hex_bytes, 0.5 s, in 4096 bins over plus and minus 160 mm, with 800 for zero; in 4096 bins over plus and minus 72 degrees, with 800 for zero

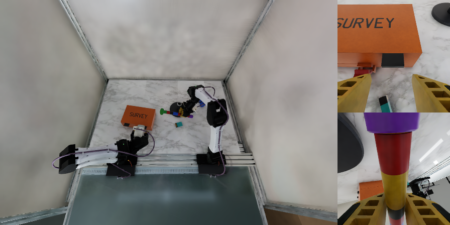R 112 870 481, -56 74 -37, 28 -25 -93, 21. L -167 881 349, 13 53 84, 99 0 -16, 53. Camera 969, 2 87 50, 100 -2 0

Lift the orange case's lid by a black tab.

8018028007FC8027FCFFF8017FF80380280A7FD6A1
